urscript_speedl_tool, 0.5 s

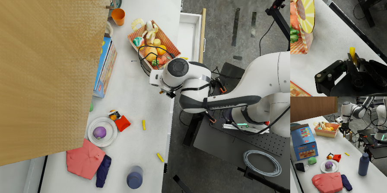R 101 910 218, -3 100 1, 56 2 -83, 12. Camera 995, 0 98 20, 100 0 0

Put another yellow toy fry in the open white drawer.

speedl(in_tool([0.146, -0.017, -0.012, 0.02, -0.01, 0.19]), a=5)
rq_move(255)
